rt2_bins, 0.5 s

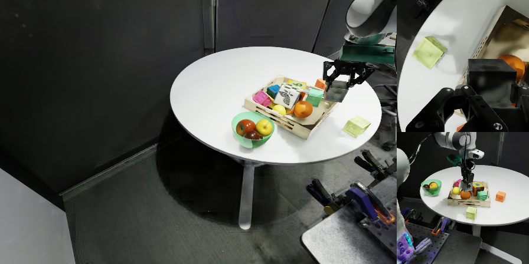R 478 -132 162, 0 0 -100, 73 68 0, 49. Camera 157 529 574, 65 -26 -71, -44 -90 -8

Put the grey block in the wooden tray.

0 149 186 101 128 129 65 228
